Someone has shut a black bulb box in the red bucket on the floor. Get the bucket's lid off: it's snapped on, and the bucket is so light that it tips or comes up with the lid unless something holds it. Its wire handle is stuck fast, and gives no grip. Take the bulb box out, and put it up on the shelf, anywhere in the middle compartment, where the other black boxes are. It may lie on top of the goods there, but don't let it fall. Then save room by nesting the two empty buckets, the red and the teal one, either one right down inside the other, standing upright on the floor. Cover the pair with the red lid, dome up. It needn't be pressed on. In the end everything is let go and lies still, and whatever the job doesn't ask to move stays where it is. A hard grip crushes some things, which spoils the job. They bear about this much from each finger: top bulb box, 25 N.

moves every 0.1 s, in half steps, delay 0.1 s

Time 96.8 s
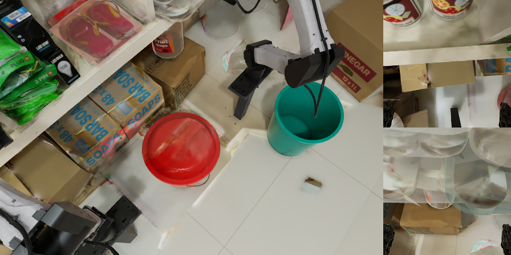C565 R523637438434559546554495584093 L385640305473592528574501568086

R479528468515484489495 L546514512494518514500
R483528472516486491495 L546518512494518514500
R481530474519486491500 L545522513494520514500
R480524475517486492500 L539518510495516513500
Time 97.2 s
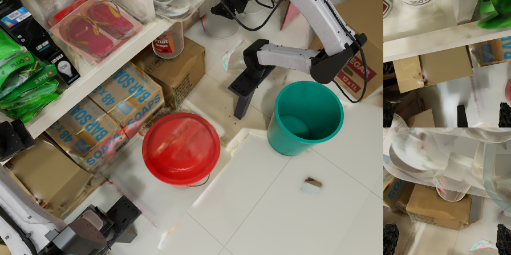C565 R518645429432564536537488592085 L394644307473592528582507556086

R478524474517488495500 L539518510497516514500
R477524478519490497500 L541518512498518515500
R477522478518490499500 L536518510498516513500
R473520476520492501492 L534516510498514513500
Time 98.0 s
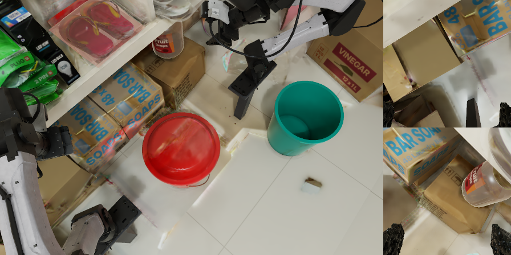C565 R511659410432570522500470596077 L410654311473592527593518532086

R461528449518492502500 L531518510501514513500
R469516466512498508500 L521510508501508510500
R473516468512500508492 L518512508502508509500
R476518457512498510492 L521514508504510510500
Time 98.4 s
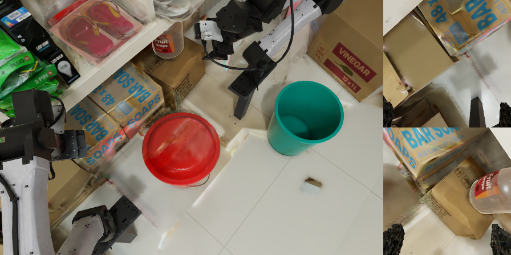C565 R507665401434572521488462592075 L416658312472592528595522521086

R474528437515490505500 L531522510502514511500
R479524454514496506500 L524514508504510510500
R482520457512498508500 L522514509504510510500
R485522448512494510500 L522514509504510510500
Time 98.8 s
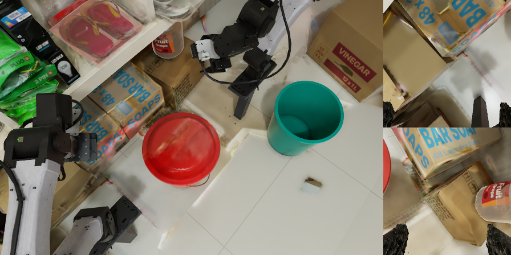C565 R505671392435573521478456587069 L421661313472592528596525511086

R489528434514490509500 L531520510501514510500
R491524451512494510500 L522514507502510509500
R494524452512494510492 L522516507502510509500
R496524449514494512492 L524520508502510509500
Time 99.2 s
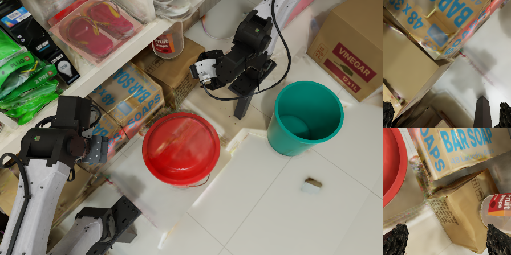C565 R505677381434572521469449580068 L427665315472591530596529501086

R500530435515488511500 L532524508501514510500
R498522450512492510500 L522518507502510509500
R498516448509492513500 L524518508502510509500
R500514441511490515500 L524522508501510510500
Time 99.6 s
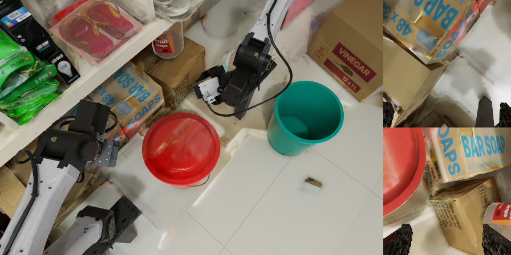C565 R507684372433571521462442572062 L432669315473591532595531491086

R505522425515486513500 L532528508500514511500
R498508436509490513500 L522522507501510510500
R499502433506490516492 L522522507501510510500
R500504429506488516492 L527524505502510511500
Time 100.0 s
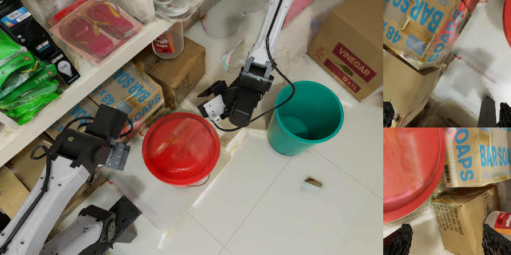C565 R509691363431569522455436563061 L438673316473590533592534482086

R506514418512482516495 L535528506502514511500
R504508436508486514500 L524522505501510510500
R504508436508486514500 L522520507502510509500
R506510432509486516500 L527520505504512510500
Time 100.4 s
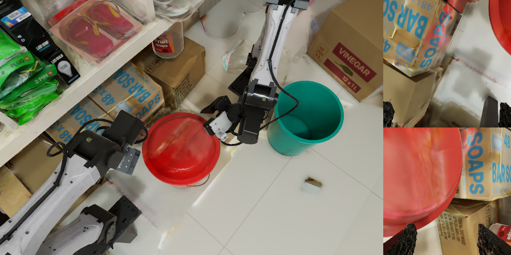C565 R511696352428567519451432555055 L443677316473590535589537472086

R512518418512482516500 L535528503502516511500
R508514435511486515500 L524522502502510511500
R508514438509486516500 L522522504502510511500
R507516437511484515500 L527522503502512511500
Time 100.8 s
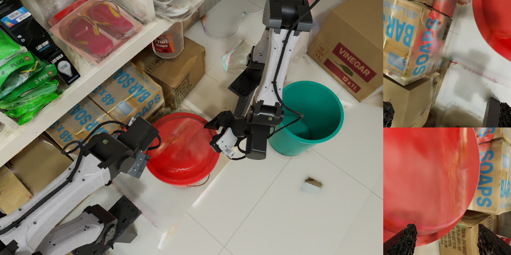C565 R514701341425565516448428546055 L449681316473589537584540464086

R513526426514480515500 L534528501504516513500
R511518441512484513500 L525522501504512510500
R508522441514484515500 L525520501504510510500
R507528439516482515500 L527522503505512512500
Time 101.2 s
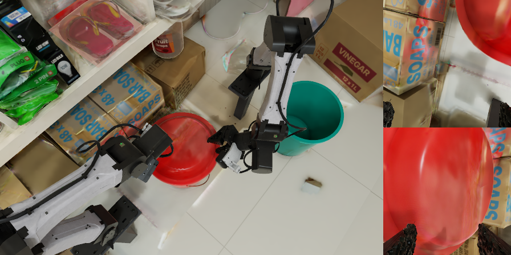C565 R517707331423563513446425539055 L455685316474588539579543455086

R511538430519480515500 L534528499504516513500
R511528447516482515500 L524522500504512510500
R508530449516482515500 L525520501504512510500
R504536448518482516500 L528522501505514512500
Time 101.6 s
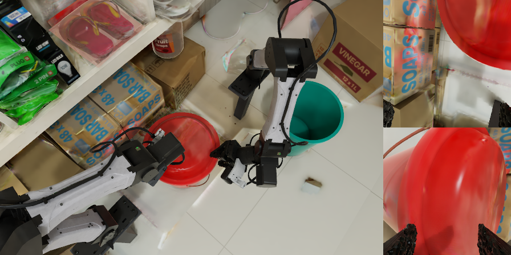C565 R519714322421560511445422530055 L461689315474588541572545448086

R504550436521480516500 L536530497505518514500
R505540452519484515500 L526524498505512512500
R502542458521484516500 L524522500507512510500
R497546459521484516500 L527524500507514510500
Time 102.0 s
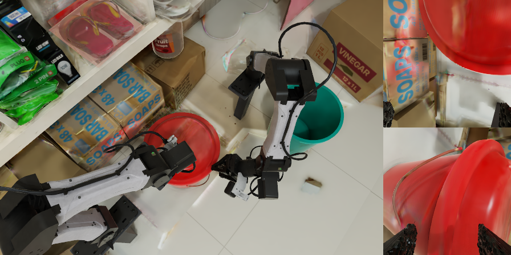C565 R521723314419558509445419521055 L467693315475587543565548441086

R495560453523482519500 L534530496507518513500
R497548467521484516500 L524524497505514512500
R493550471522484518500 L526524498505514512500
R490552471522484518500 L528524498505516512500
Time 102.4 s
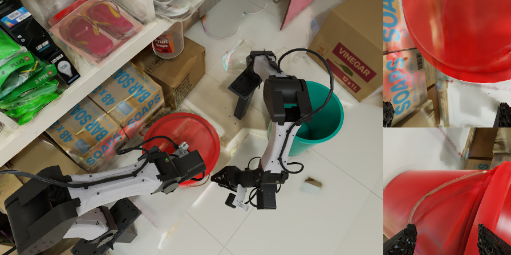C565 R520733308417555508446416511055 L474697314477586546558550436086

R486566464523484519500 L536530494505520514500
R488554478521486516500 L530522497505516512500
R482556487523488517500 L533520500507516510500
R476558489522488518500 L538520500508518512500
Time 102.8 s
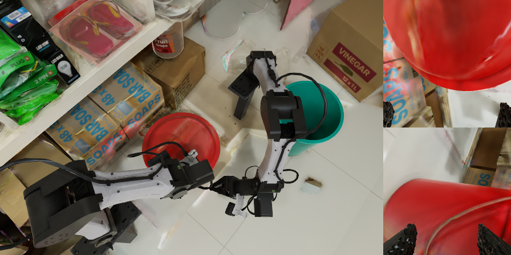C565 R520743303415552507448414502055 L478702312477585547551552432086

R470572485522488518500 L548524499508522512500
R475558496522490518500 L542514502507520510500
R467558506523492517500 L544512503508520509500
R459558505522494518500 L547514503508522509500
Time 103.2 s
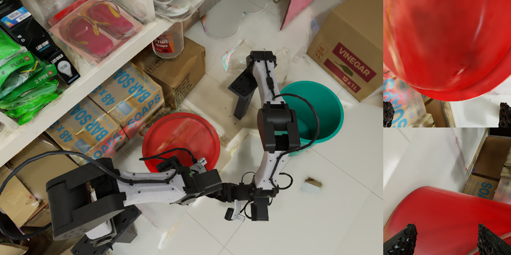C565 R518756301413548505451413491055 L484708310478584550542555428086

R455566504522494518500 L551522499508524512500
R460558512521494516500 L541518500507520510500
R464550520522496515500 L537512502508518509500
R470538517518496513500 L532508503510516507500
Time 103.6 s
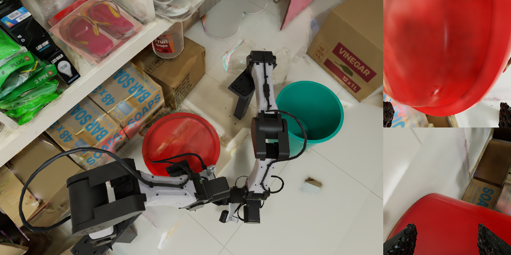C565 R514767301411545506454413483055 L490712309480583553533556424086

R471532510514496515500 L530506503508516509500
R471528516514498515500 L525506504508514509500
R474524516512498513500 L521504505508512509500
R475520517512500513500 L518502505507510507500
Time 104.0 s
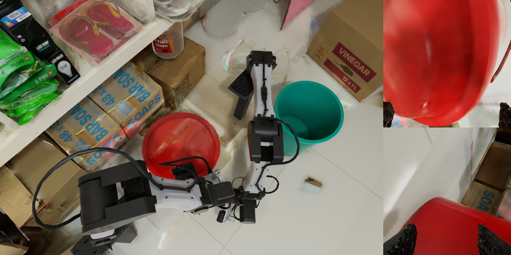C565 R511773301410543506456413478055 L494714308482582555528558423086

R478516517511500512500 L517502504507510507500
R480514516511500512500 L515500505507510507500
R481514518511500512500 L514500503507510507500
R479516519511500512500 L514500503505510509500
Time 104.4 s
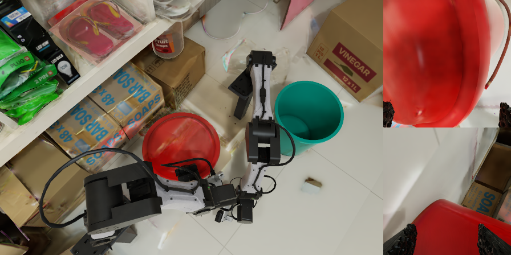C565 R510775302410543506457413475055 L496715308483581556525558423086

R482512519511502512500 L511500503505508509500
R484508518508502512500 L508498506507506507500
R485502516508502512500 L505496506507506507500
R487500518508502512500 L503496506507504507500
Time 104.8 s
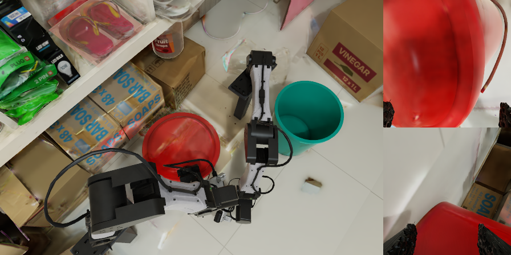C565 R509777302409542506458413474055 L498716307484581556524558422086

R488500519508502512500 L503496506505504506500
R488500519507502510500 L503496506505504506500
R489500518507502507500 L501496504504504507500
R492500512505502506500 L500496503503504506500
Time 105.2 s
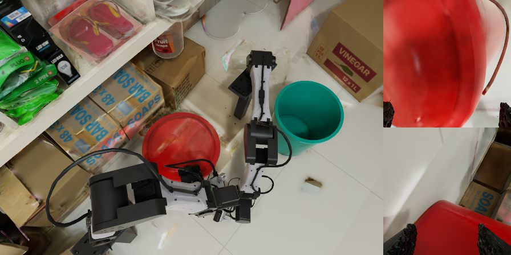C565 R508777303408539507460412473055 L498716308484580558523560423086

R495498507 L496498501
L492498500
L490500498
L492500497
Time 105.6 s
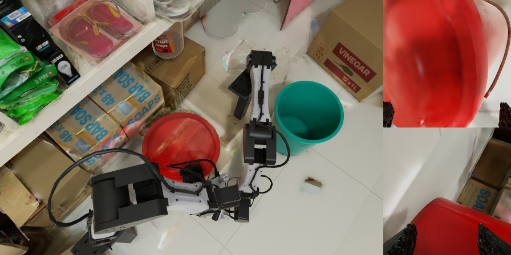C565 R507777304407537508462412472055 L499715308484579559521561424086

L492500497
L493500498
L496500498
hold
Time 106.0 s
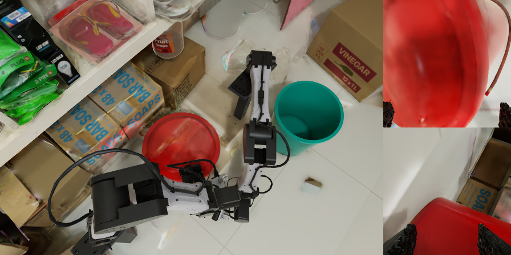C565 R507777304407537508462412472055 L498715308483579559520561423086

hold
hold
R491496514 L489522515
R480494529 L480546532
R479494536 L480562540
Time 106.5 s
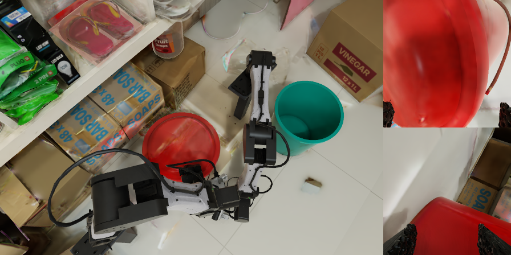C565 R507778306407537509462412471055 L498716309483579559519561423086

R475482517493500498500 L485566549
R478466482483498499500 L502552544503500492500
R483460467479498501500 L513540537503500489500
R484462465482498501500 L515526525503500489490
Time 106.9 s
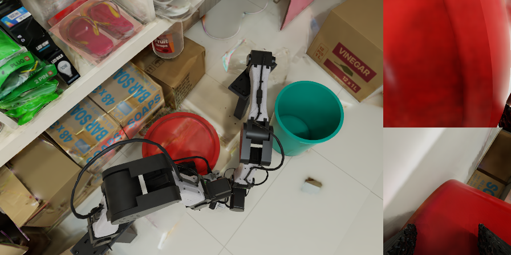C565 R505781316408537512462415465055 L493724313479579557517561422086

R487468468483500499500 L511524515499500490490
R490472474486500499500 L510524505496498490488
R488472478486500499500 L510526496493498490491
R487472480489500500500 L510524496493498490486
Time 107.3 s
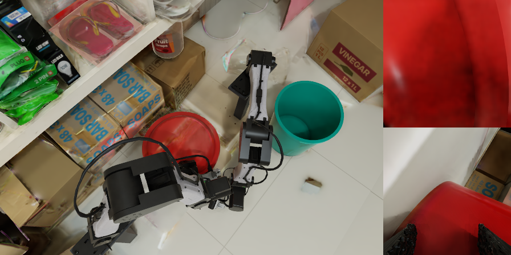C565 R504780316408537511462414467055 L493724316480576562516565425076

R487470477489500500500 L510524493492498488489
R487470477489500500500 L509524492491498490485
R488470478486500499500 L507526490489498491487
R485474484486500499500 L506528489488498490479
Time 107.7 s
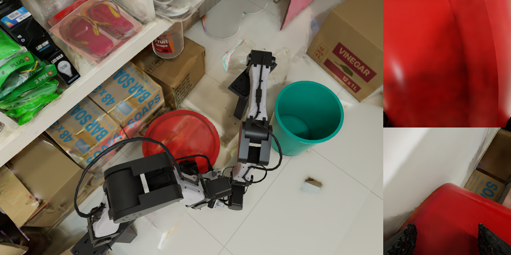C565 R503780317408537511462414466055 L494723317480574564516567427069

R485478487489500500500 L506530486485498489481
R480484494489500500500 L508530479483498491482
R479488498490500498500 L510526472483498491482
R477494505492500500500 L511522468482498492490
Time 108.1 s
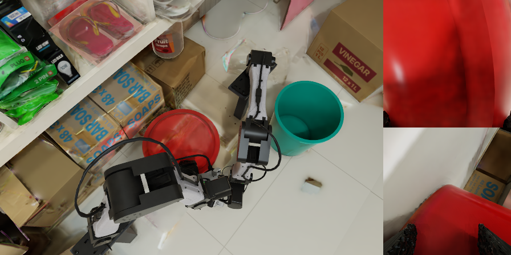C565 R503781317407537509462413468055 L494723318480573565516568429067

R476496506493502498500 L511520465479498492490
R479494506 L513520467479498489490
R478498512 L513516464478498491490
R481502518 L513514461476498489490
